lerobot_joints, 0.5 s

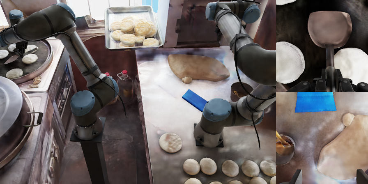R joints -82 -71 -109 -86 90 -126, 384 -393 304, 4 4 -100, 72 69 6, 86. L joints -36 -130 -80 -51 96 -25, 532 869 58, 3 22 -97, 98 -18 -1, 17. Camera -788 1 1102, 70 5 -71, 7 -100 0
{"right_j1.pos": -81.7, "right_j2.pos": -71.3, "right_j3.pos": -109.4, "right_j4.pos": -86.5, "right_j5.pos": 89.9, "right_j6.pos": -125.5, "right_grip.pos": 98, "left_j1.pos": -35.9, "left_j2.pos": -129.6, "left_j3.pos": -79.6, "left_j4.pos": -50.9, "left_j5.pos": 96.1, "left_j6.pos": -25.2, "left_grip.pos": 20}

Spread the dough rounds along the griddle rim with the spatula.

{"right_j1.pos": -81.7, "right_j2.pos": -71.3, "right_j3.pos": -109.4, "right_j4.pos": -86.5, "right_j5.pos": 89.9, "right_j6.pos": -125.5, "right_grip.pos": 98, "left_j1.pos": -36.3, "left_j2.pos": -135.5, "left_j3.pos": -69.3, "left_j4.pos": -54.2, "left_j5.pos": 95.4, "left_j6.pos": -21.1, "left_grip.pos": 0}
